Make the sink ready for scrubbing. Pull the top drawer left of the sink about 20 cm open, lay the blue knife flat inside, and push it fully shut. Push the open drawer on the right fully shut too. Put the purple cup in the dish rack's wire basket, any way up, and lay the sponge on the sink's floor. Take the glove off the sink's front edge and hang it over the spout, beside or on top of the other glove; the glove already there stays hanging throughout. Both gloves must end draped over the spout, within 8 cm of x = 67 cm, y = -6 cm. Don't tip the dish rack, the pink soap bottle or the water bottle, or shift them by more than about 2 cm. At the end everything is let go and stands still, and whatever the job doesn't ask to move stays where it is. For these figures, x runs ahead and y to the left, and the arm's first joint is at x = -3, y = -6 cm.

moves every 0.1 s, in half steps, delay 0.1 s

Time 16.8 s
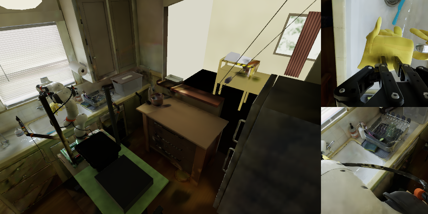C535 R157786690499600501420499560016e250714613

R337488600496512498490
R339490603498508498490
R341490601500506496490
R362496592502506496490
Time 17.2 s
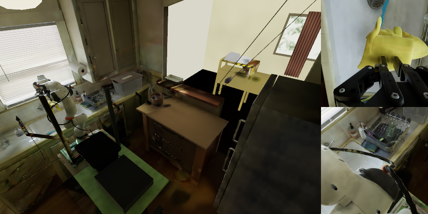C535 R138787704499600498422500562016e234721629

R382500584
R417516576
R447528568
R476540560
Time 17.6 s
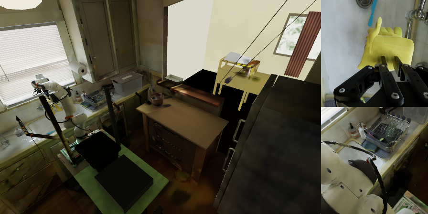C535 R127792716500600497423501564016e221733642

R498546552
R507546546
R509546543506498502490
R506542532506498504490
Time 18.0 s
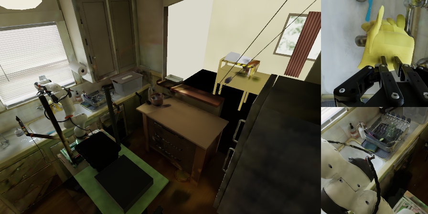C535 R131801725501600497424503565016e219737646

R502540522506498504490
R493522509506498504490
R486506499504498504490
R481492493504498504490
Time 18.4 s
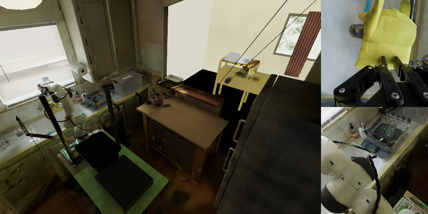C535 R133808728501600497424503565016e220737647

R479484493504498504490
R477484494506498504490
R477484494506498504490
R481484491
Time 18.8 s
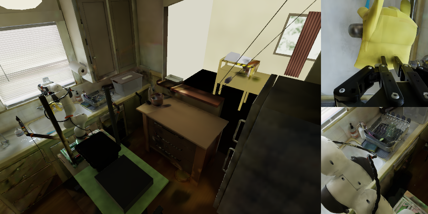C535 R132808728501600498424502564016e220737647

R487488491
R494492494
hold
R504502502
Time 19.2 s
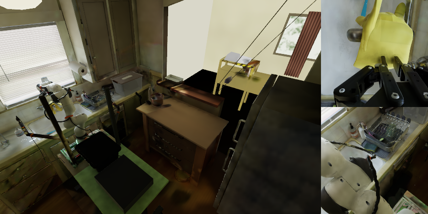C535 R130806727500600500423500563016e220737646

R504504502
R502502502
R500502498
R500500498
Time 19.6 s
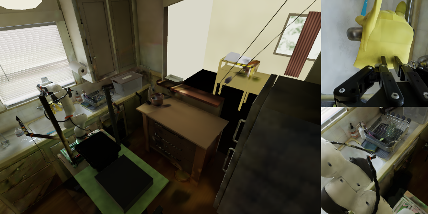C535 R131806728500600500423500564016e220736646

hold
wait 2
R500498498498500500540
R500498498498500500540
R506478494497496508540
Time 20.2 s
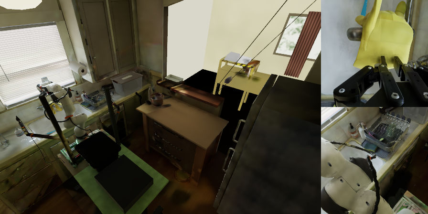C535 R131806728500600500423500564026e220736646

R509460489497494516540
R521440481498488526540
R534426474498482532540
R549440456506482528531
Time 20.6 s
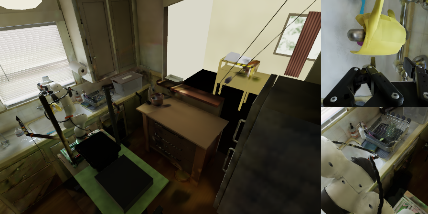C535 R131799727489599499422492562061e225731642

R560460442513482519523
R576500412528484504514
R589530390542486493505
R607554368555486484500
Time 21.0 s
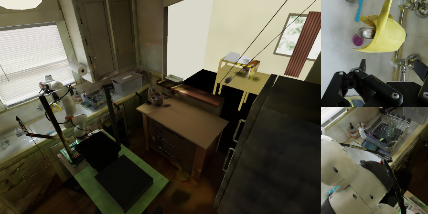C535 R138794720482598509420480556084e237720630

R622562355563488480500
R632566346567490479500
R638566346569490479500
R630570357567486479500
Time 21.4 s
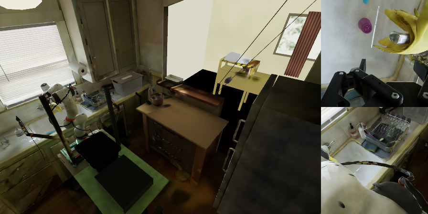C535 R153804701492592539415473546084e252713610

R623572371567484479500
R602578405559480480500
R582582434551478480500
R550590472537472479500
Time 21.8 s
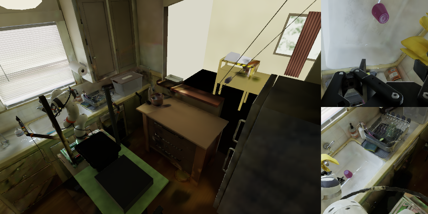C535 R169817682497577564409471530084e262713594

R522596500527468480500
R486612535513464479500
R458628557500460476500
R429644579486458477500
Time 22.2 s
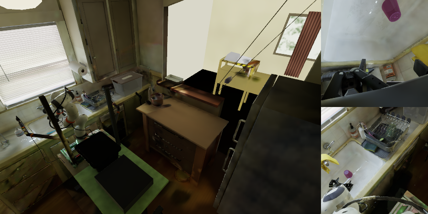C535 R175831683494569572403479512084e256713596

R405652597478458477500
R387656610472458478500
R382660619468460478500
R386658618468458478500
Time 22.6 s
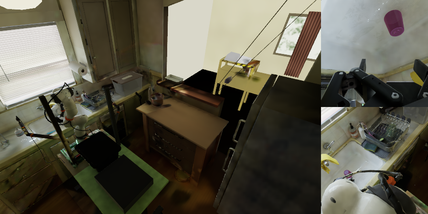C535 R166850694490576564400492495084e244717621

R390654618471458480500
R407628599477464484500
R420602582483468489500
R440566556489478493500e478572592
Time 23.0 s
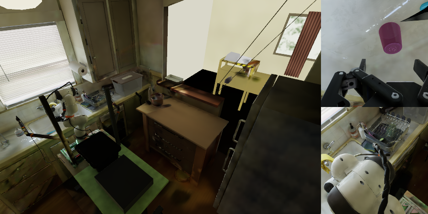C535 R157869707489585552402500481084e235727645

R454534537496484496500e490546559
R466514524498490500500
R471502520500492500500
R475498518502492500500
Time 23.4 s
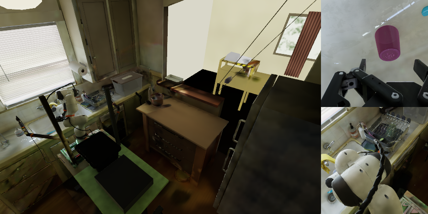C535 R154873709488586549403500477084e233733652

R479498517502494500500
R483502517
R491506513
R495506508
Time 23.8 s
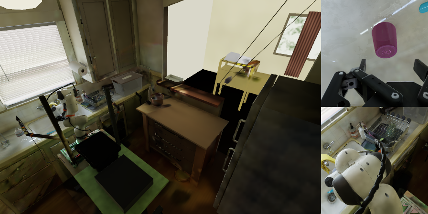C535 R151872711487586549403500475084e233734653

R498504504
hold
hold
R504496500
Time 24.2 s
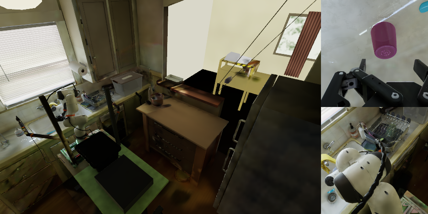C535 R151873711487586549403500474084e233735654

R504496500
R504496500
R504496500
R502496498
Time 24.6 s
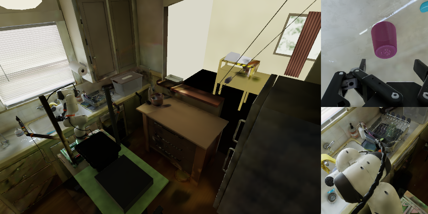C535 R151873712487586549403500474084e233735654

R502496498
R502496498
R502496498
R502496498
R502496498
R502496498
R504498498
R504498498
R504500496
hold
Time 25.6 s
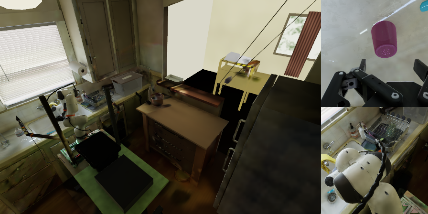C535 R151873711487586549403500474084e233735654

hold
hold
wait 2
R497516508
R495530514
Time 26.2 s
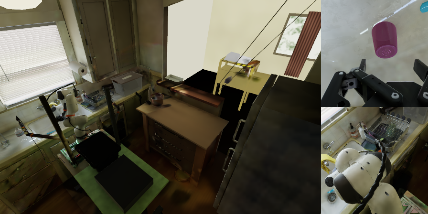C535 R151873711487586550403500474084e233735654

R490558527
R484586535
R477606546
R471620550
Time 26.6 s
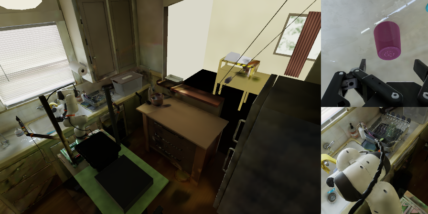C535 R152878714488585551403502474084e232739657

R469610544
R471596538
R474566528
R479542521
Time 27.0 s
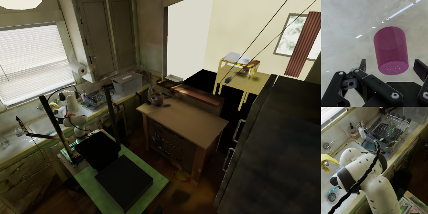C535 R150891718488586550403501475084e229747664

R483526515
R487518513
R489518509
R492518507
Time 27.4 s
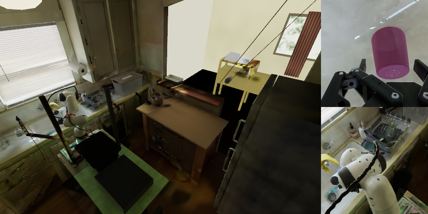C535 R149892720488586550403501475084e228751666

R494516502
R498510502
R498504500
hold
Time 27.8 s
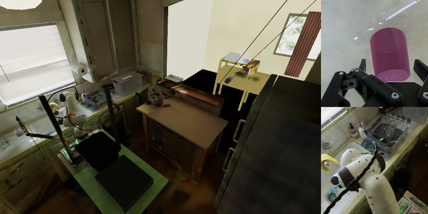C535 R148894720488586550403501475084e227752666

R500496498
R500496498
R500496496
R500496498
R502496498
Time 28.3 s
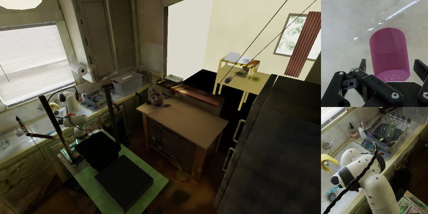C535 R148894720487586550403500475084e227753667

R502496500
R504496500
R504496500
R504496500
R504496500
R502496500
R502496500
R504498498
R504500498
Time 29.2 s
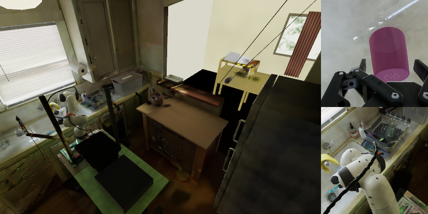C535 R148894721487586550403500474084e227752666

R504500498
R504500496
R504500498498500500460
R502500498498500500460
R502500500500500500460
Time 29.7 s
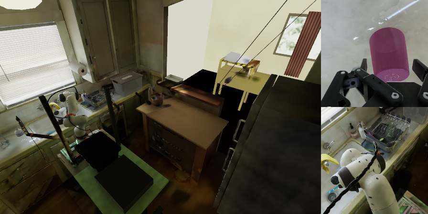C535 R148894720487586549403500474071e227752666

R502500500500500500460
R502500500500500500460
R500500500500500500460
R500500500500500500460
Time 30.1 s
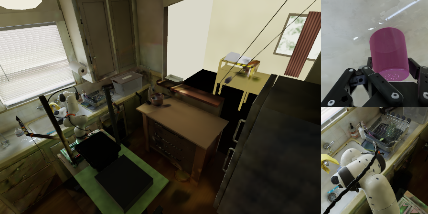C535 R148894720487586549403500474063e227752666

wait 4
R510484495498500498490
R522466492496500494490
R547426483493502490490
R566392475491502485490
R584362466489502483490
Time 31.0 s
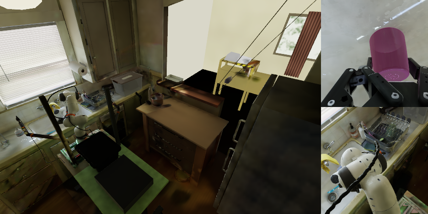C535 R152888720490588547403503474063e231746663

R595344459488502479490
R605338459488500479490
R613340460490498479490
R620344472492494478490
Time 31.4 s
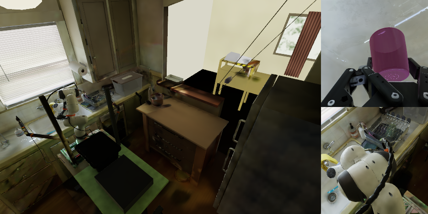C535 R163866716497591540404509474063e240730650

R625350483494492478490
R626354501495486482490
R623358515497482484490
R621366534499476490490
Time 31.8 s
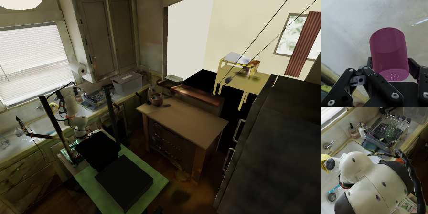C535 R180845718502593536407515468063e247718630

R614372548502470494490
R609382563504466500490
R604390577504462502490
R598398583504460504490
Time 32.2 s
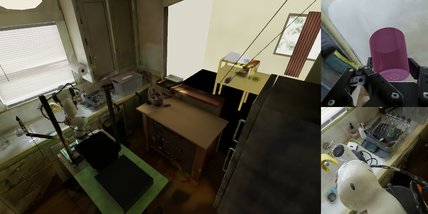C535 R198826728498593538413517454063e251713614

R588404586502458506490
R577404591501458508490
R571404595499456508490
R569404595497456508490
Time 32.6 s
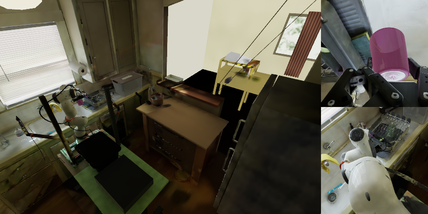C535 R216810742489591541423518439063e255712610

R565404600497454508490
R564412606495452508490
R564422614493450511490
R565448626491446513490
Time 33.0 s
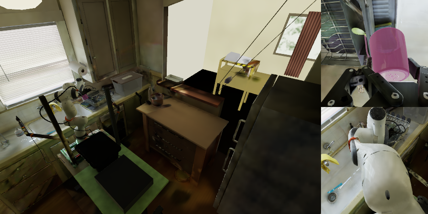C535 R231795754478590538437517424063e259713615

R568470638489440515490
R570504647487434517490
R573530655483430519490
R563560650483434519490
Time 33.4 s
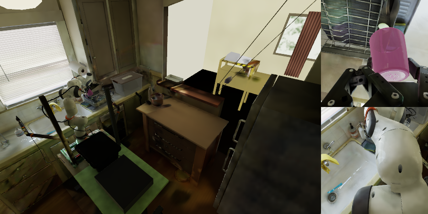C535 R246790768463589526460510409063e262718633

R552580645485438519490
R531596626489450517490
R514606607491458515490
R493612579495470512490e521628627
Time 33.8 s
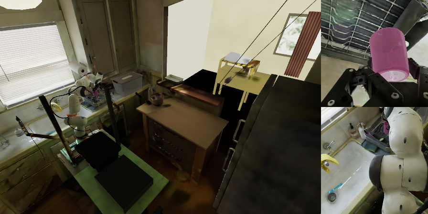C535 R257803783454588511483503402063e266732657

R482616557495480510490e511604593
R475618538497486508490
R474618526496490506490
R473610522498494504490
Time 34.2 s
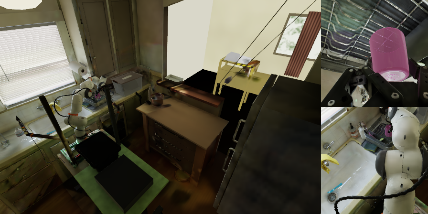C535 R257821789451587505490500401063e269743669

R473602522
R473582518
R473566514
R475542510
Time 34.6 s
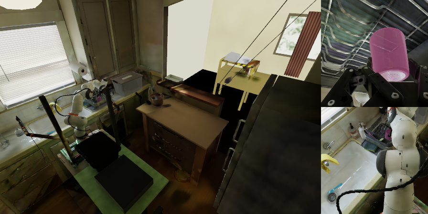C535 R257833790451587505491500400063e269748672

R474526508
R476514506
R474512506
R474512506
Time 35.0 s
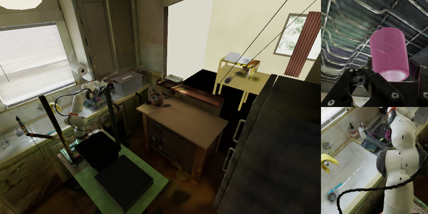C535 R257835791451587505491500400063e268749673

R474512506
R478512506
R486510505
R494506504
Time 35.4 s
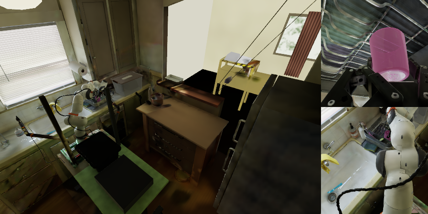C535 R254836791449586504491500400063e268749673

R500504504
R502504504
R502504504
R502504504
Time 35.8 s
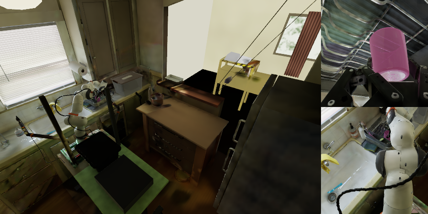C535 R254836791449586505491500400063e268750673

R502504502
R502504500
R502504500
R502504498
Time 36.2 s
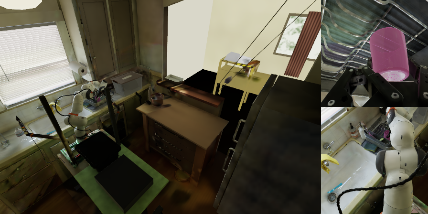C535 R254836792449586505491501400063e268750674

R502504498
R502504498
R502504496
R502502496498500500521
R502502496498500500521
R502500496498500500521
R502496498500500500514
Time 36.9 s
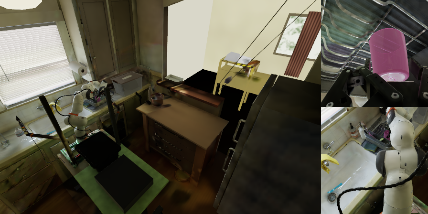C535 R254837791449586504491500400078e268751674

R502466498500500500505
R504438496
R505390492
R505352484
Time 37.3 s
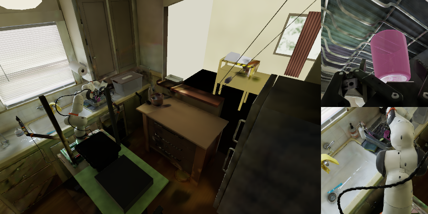C535 R254834793449586505492501400084e268750673

R500336470498504498500
R495336458498508494500
R481364435497512488500
R468394416497518482500
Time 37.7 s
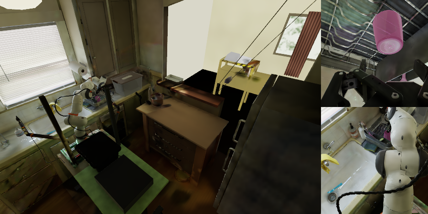C535 R254813792450586508490503401084e267743668

R444428384496526474500
R426452361500532468500
R407478342503538464500
R396494327505540462500
